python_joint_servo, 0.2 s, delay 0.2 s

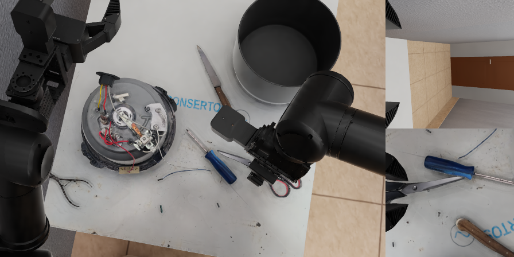R joints -93 -34 107 -105 -109 71 -24, 351 -124 52, 0 1 -100, 90 -44 0, 34. L joints -15 10 4 -135 11 70 -5, 581 231 290, 95 -14 -26, -15 -99 0, 94. Camera 206 -1 1023, 21 3 -98, 15 -99 0
right.servo_j([-1.615, -0.590, 1.875, -1.837, -1.908, 1.234, -0.414])
right.gripper.move(0.034)
left.servo_j([-0.259, 0.169, 0.069, -2.357, 0.197, 1.230, -0.081])
left.gripper.move(0.094)

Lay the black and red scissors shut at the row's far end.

right.servo_j([-1.604, -0.701, 1.930, -1.882, -2.278, 1.058, -0.773])
right.gripper.move(0.000)
